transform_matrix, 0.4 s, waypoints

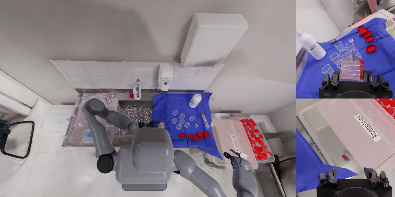R 56 -752 427, 27 -29 -92, -57 -82 9, 66. L 303 -149 500, 18 -86 -48, -88 7 -47, 54. Camera -20 -11 1637, 47 -2 -88, 0 -100 2
right matrix: 0.776 -0.568 0.274 0.056 -0.496 -0.818 -0.290 -0.752 0.389 0.089 -0.917 0.427; gripper: 0.066
left matrix: -0.438 -0.880 0.183 0.303 -0.507 0.074 -0.859 -0.149 0.742 -0.469 -0.479 0.500; gripper: 0.054

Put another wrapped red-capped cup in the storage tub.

right matrix: 0.831 -0.258 0.492 0.171 -0.177 -0.962 -0.206 -0.701 0.527 0.084 -0.846 0.431; gripper: 0.067
left matrix: -0.436 -0.881 0.183 0.303 -0.507 0.073 -0.859 -0.149 0.743 -0.467 -0.479 0.500; gripper: 0.052
